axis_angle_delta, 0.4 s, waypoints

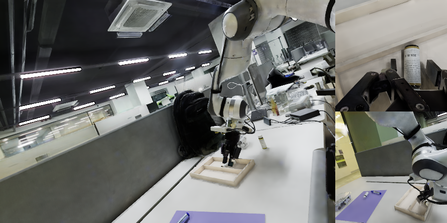R 583 -225 26, 31 51 -80, 85 -53 -1, 45. Camera 128 487 425, 70 -71 -5, -67 -64 -39

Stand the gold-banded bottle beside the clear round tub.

position: 0.3 -0.2 -0.4; rotation: -0.79 -0.24 -0.57 1.2; gripper: 0.0
